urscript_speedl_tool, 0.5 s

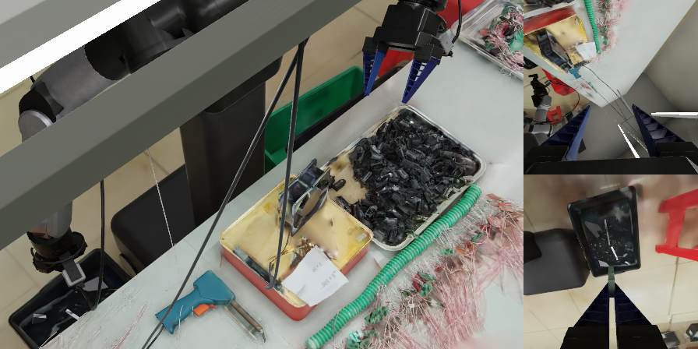R -483 1453 734, -1 100 1, -82 -1 -57, 10. L 208 808 732, -28 62 -73, 61 -47 -63, 81. Camera 1227, 0 82 58, 100 0 0

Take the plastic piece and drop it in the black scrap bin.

speedl(in_tool([0.004, -0.005, 0.006, -0.01, 0.01, -0.04]), a=5) # right
rq_move(255) # right
speedl(in_tool([0.000, 0.000, 0.000, 0.00, 0.00, 0.00]), a=5) # left
rq_move(52) # left
